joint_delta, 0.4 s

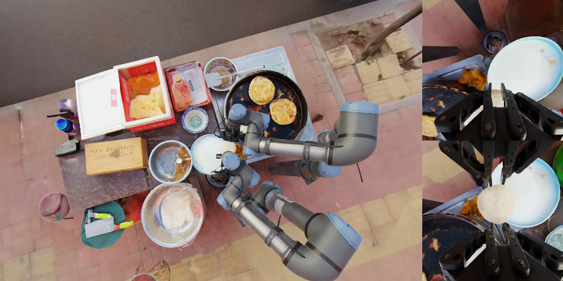R joints -44 -109 -105 -57 105 -93, 433 114 101, -19 18 -97, 66 75 0, 24. L joints -72 -71 -143 -51 83 -128, 347 187 100, 12 -9 -99, 58 81 0, 24. Camera 315 306 1250, 14 -7 -99, -52 -85 -1

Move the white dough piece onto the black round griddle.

R444589383532496501501 L344480505533511405500
